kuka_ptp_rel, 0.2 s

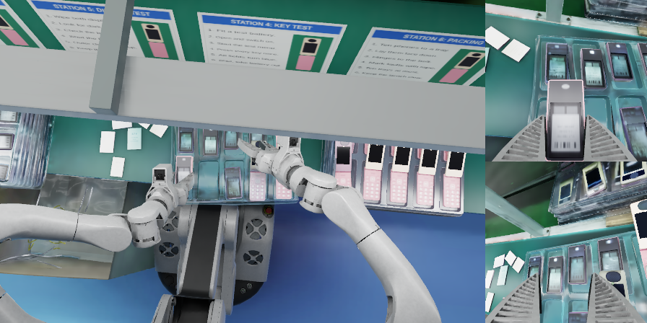R joints 29 -71 -127 -111 139 -29 -18, 578 -139 186, 44 49 -75, 12 -86 -49, 65. L joints -28 42 134 -139 -150 -23 58, 468 69 110, 46 -8 -89, 7 -99 13, 50. Camera 346 -137 1328, 15 2 -99, 9 -100 0

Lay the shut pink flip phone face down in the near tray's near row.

R: PTP_REL {A1 1.37, A2 3.16, A3 -1.23, A4 2.07, A5 0.04, A6 -0.04, A7 -1.99}
R: GRIP(65.7)
L: PTP_REL {A1 2.34, A2 -3.90, A3 -0.16, A4 1.67, A5 -0.52, A6 -2.39, A7 2.00}
L: GRIP(38.6)
